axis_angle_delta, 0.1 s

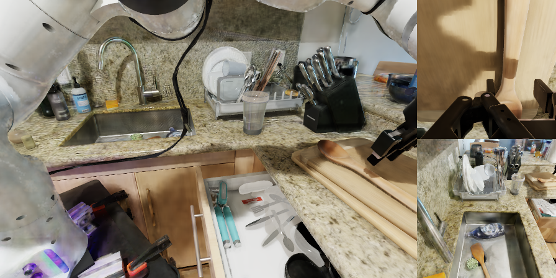R 613 -440 104, 18 30 -94, -89 46 -3, 51. Camera 48 -444 366, 62 63 -46, 71 -71 -1

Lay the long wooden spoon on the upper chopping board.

position: -3.0 -0.6 5.0; rotation: -0.02 0.97 -0.26 1.8; gripper: 5.1
